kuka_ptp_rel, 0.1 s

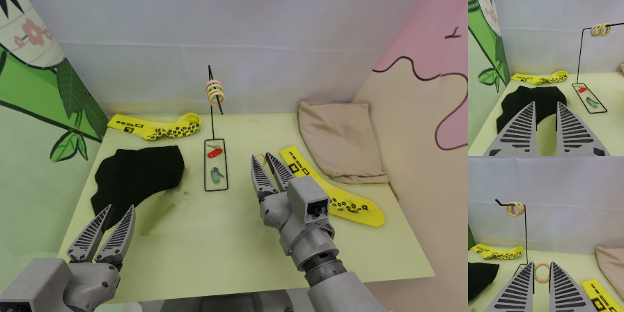R joints -77 -18 -23 -123 10 -18 -19, 524 -73 188, 93 18 -31, 20 -98 1, 29. L joints 102 0 -5 -130 -1 13 -7, 419 244 151, 91 -5 -41, -5 -100 0, 37. Base. Head 0 54. Camera 289 33 586, 53 -8 -85, -6 -100 6

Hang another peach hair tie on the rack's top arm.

R: PTP_REL {A1 0.27, A2 1.16, A3 -2.86, A4 3.73, A5 -3.64, A6 7.50, A7 -1.79}
R: GRIP(18.3)
L: GRIP(37.8)
